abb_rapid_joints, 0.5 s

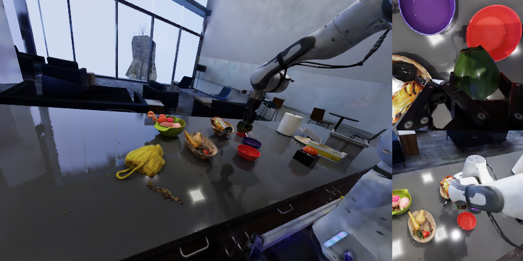R joints -7 12 0 -124 -1 137 -65, 560 -73 180, 1 -3 -100, -86 51 -2, 65. Camera -10 592 425, 79 -47 -40, -41 -88 22
MoveAbsJ [-7.0,11.6,0.3,-123.5,-1.4,136.7,-65.4], vmax, fine, tool0;
g_MoveTo 64.5;

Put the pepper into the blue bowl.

MoveAbsJ [-13.1,17.3,-2.0,-115.0,1.6,132.7,-75.8], vmax, fine, tool0;
g_MoveTo 24.4;
